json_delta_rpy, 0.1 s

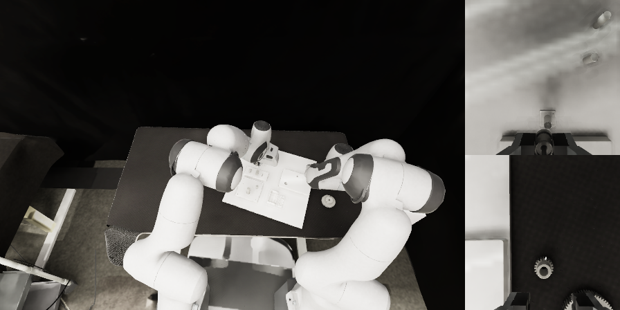R 478 -344 58, -1 -2 -100, -29 -96 2, 32. L 583 -28 47, -1 -1 -100, -27 -96 1, 13. Camera -145 49 1152, 57 4 -82, 7 -100 1

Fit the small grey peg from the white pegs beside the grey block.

{"right": {"position": {"x": -0.4, "y": 0.3, "z": 0.0}, "rotation": {"roll": -0.1, "pitch": 0.3, "yaw": 0.0}}, "left": {"grip": 0.00}}
